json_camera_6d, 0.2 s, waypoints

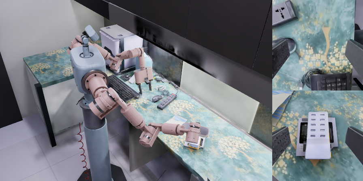R 392 281 1655, 24 29 93, 93 20 -30, 81. L 76 2 2013, 13 92 38, -85 30 -43, 81. Camera 1292, 0 -83 -56
{"right": {"position": [0.392, 0.281, 1.655], "rotation": [0.272, -0.935, 0.225, 0.932, 0.198, -0.303], "gripper": 0.081}, "left": {"position": [0.076, 0.002, 2.013], "rotation": [0.509, 0.269, -0.818, -0.851, 0.300, -0.431], "gripper": 0.081}}

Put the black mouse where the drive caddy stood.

{"right": {"position": [0.390, 0.283, 1.657], "rotation": [0.277, -0.934, 0.226, 0.933, 0.205, -0.297], "gripper": 0.082}, "left": {"position": [0.078, 0.003, 2.013], "rotation": [0.536, 0.260, -0.803, -0.833, 0.315, -0.455], "gripper": 0.082}}
